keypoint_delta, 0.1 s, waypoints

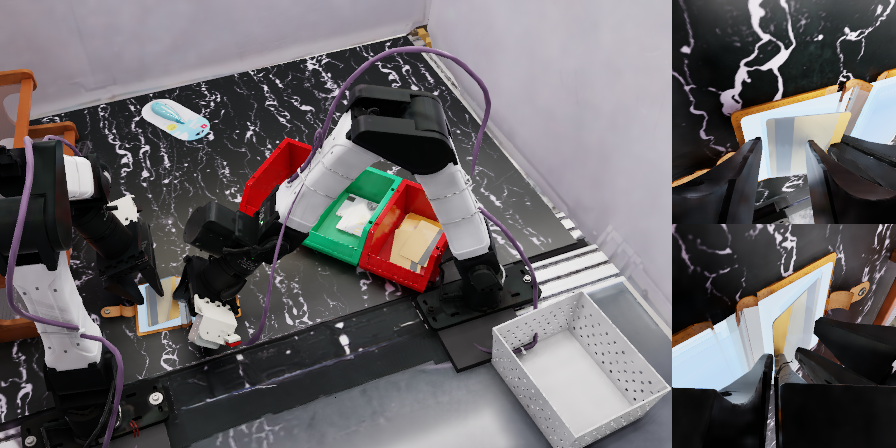R -249 939 702, -65 74 -17, -72 -67 -17, 3. L -306 943 720, 32 94 7, 91 -33 23, 31. Camera 964, 0 74 68, 100 0 0

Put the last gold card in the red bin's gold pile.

R511497501497497500504503501 L500514503496502498505499500
